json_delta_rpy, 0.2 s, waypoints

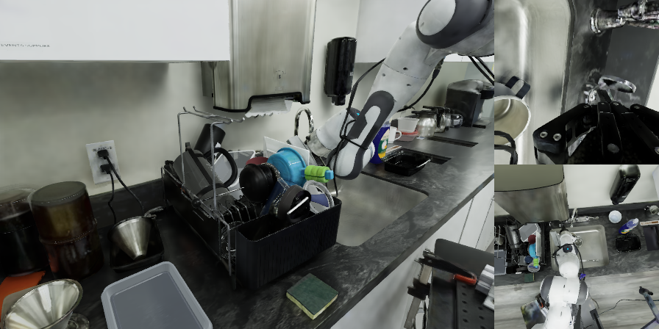R 690 -297 75, 72 -10 -69, 68 -9 73, 0. Camera 246 554 446, 55 -76 -35, -81 -59 -1

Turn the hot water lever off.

{"arm": {"position": {"x": 39.8, "y": 5.6, "z": -6.3}, "rotation": {"roll": 0.2, "pitch": 0.9, "yaw": -0.9}}}
